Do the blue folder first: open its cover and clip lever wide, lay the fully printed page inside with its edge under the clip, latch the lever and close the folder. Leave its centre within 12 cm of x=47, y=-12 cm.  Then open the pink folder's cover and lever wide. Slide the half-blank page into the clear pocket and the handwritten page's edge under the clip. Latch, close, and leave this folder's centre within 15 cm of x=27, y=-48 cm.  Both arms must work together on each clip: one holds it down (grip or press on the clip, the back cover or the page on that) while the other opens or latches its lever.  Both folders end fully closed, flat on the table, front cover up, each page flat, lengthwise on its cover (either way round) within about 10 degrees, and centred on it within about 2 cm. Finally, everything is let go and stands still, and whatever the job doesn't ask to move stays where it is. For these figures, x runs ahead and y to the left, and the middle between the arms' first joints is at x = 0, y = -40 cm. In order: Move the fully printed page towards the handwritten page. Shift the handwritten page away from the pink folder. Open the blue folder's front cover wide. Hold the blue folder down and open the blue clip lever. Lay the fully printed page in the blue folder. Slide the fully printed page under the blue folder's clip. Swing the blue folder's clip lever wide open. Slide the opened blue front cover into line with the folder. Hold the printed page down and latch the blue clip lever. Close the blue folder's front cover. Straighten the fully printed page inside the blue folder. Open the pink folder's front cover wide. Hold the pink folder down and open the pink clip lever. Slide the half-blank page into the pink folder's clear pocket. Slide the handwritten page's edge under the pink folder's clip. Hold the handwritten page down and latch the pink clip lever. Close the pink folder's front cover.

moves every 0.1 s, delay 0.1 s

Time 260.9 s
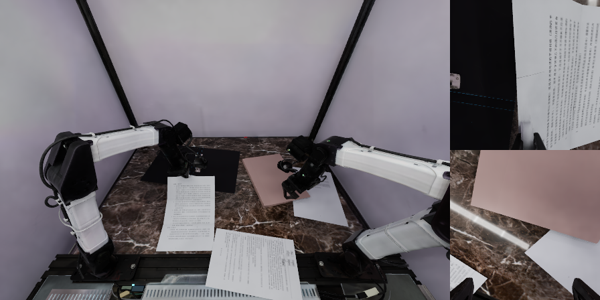C541 R568638349490599510587504549085 L460640373521598504498504400008

L526488520492503506493
L530494517497503505493
L532499515503503505493
L525505509504502505493
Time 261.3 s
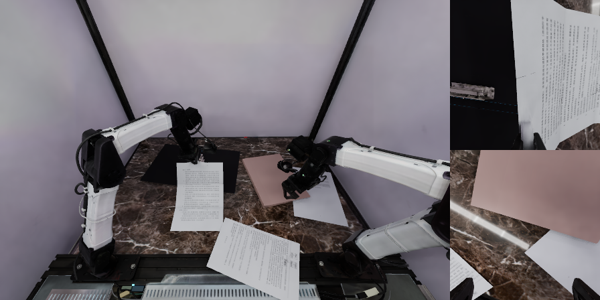C541 R568638349490599510587504549085 L470632384521598504495506400008

L528509512508501504493
L533511519512499502493
L531513520512498502493
L539513525515498500493
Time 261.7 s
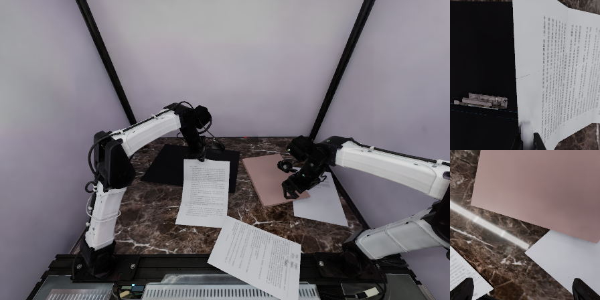C541 R568638349490599510587504549085 L478631386518598512490514401008

L543512530517498499493
L539510529516498498493
L539512534518498498493
L538513538519498498493
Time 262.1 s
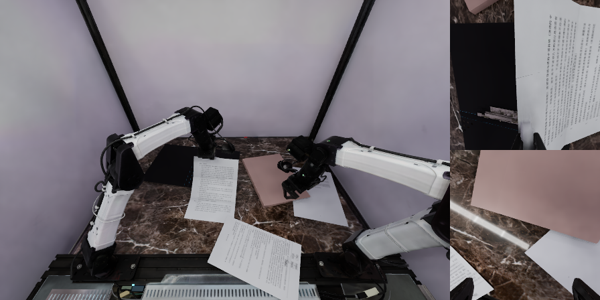C541 R568638349490599510587504549085 L488633391519595524488527404008

L533511537518497497493
L531514543518497497493
L527516546519498497493
L523514543517498497493
